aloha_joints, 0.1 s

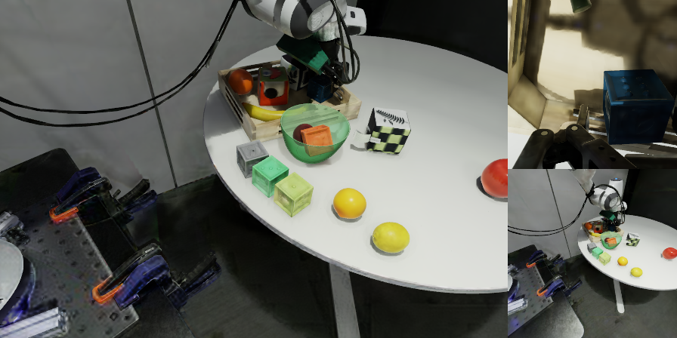R joints 6 68 -1 -62 8 147 3, 824 72 52, 27 7 -96, 4 100 9, 80. Camera 158 -384 511, 47 52 -71, 74 -67 1
[0.098, 1.185, -0.026, -1.088, 0.137, 2.573, 0.048, 0.90]

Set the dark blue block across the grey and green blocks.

[0.096, 1.185, -0.024, -1.088, 0.137, 2.573, 0.048, 0.86]
